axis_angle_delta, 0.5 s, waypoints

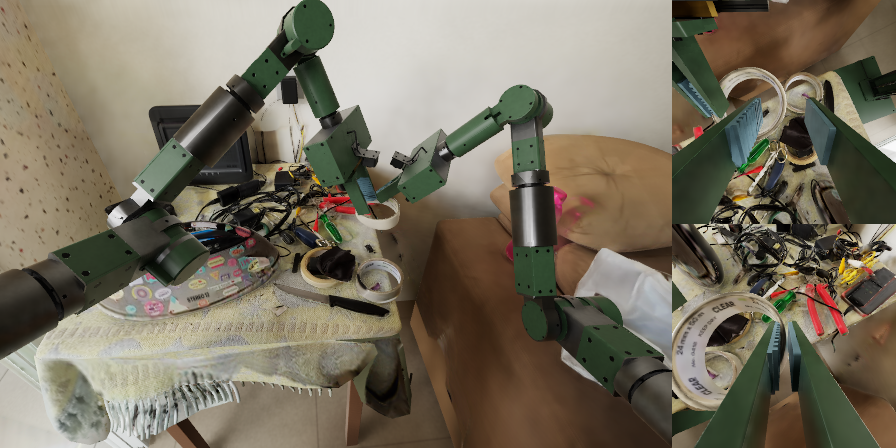R 691 -94 132, 24 62 -75, 94 -35 1, 7. L 616 -51 169, -14 -40 -91, -94 35 -1, 40. Base. Head 0 40. Camera 135 1 509, 77 0 -64, 1 -100 0

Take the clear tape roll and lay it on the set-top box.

right rotation: -0.35 -0.68 0.64 0.1; gripper: 0.0
left position: -0.2 -0.7 -3.3; rotation: 0.58 0.20 0.79 0.5; gripper: 0.0
base: 0.0 0.0 0.0
